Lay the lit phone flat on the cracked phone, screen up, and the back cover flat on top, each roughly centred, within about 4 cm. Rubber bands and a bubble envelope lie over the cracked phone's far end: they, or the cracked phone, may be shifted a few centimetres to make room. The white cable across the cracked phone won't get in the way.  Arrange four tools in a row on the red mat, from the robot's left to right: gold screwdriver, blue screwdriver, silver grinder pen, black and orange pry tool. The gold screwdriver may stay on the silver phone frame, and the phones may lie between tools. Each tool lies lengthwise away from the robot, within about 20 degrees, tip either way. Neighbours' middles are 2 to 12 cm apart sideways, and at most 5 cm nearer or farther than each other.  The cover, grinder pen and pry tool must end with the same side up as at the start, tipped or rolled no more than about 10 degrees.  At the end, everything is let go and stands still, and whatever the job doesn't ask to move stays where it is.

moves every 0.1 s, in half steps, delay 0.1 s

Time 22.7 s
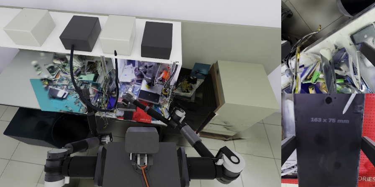C559 R473808393501597525600501493072e554743340 L397797383499600498425501567082e425775318

R502502503e498512489
Re497518485
Re496514488
Re498512489
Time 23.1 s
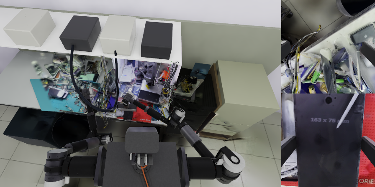C559 R473808394501596526600501492072e554743340 L397797383499600498425501567082e425775318

Re498510489
Re498512489
R500500500500498500514
R500500500500498500511
hold
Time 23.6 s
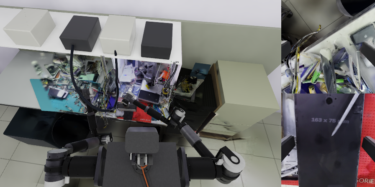C559 R473808394501596526600501493082e554743340 L397797383499600498425501567082e425775318

hold
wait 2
R500476500
R500452500
R499468503
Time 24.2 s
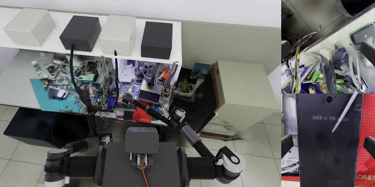C559 R473804393501597526600501494082e554743340 L397797383499600498425501567082e425775318

R499492503e494508492
Re495512489
R498500497
hold
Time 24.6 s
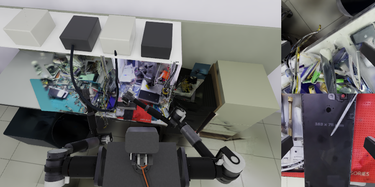C559 R473802394501596527600501493082e554742340 L397797383499600498425501567082e425775318

hold
hold
hold
R501502497498498501500e502504499
R503502493497492502500e508512497
